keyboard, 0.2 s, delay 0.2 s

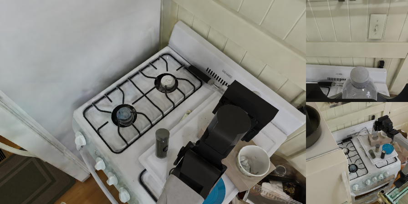R 228 507 249, 67 21 72, 73 2 -68, 51. Camera 815, 0 88 47, 100 -1 0

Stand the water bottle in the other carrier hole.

> f1 x40
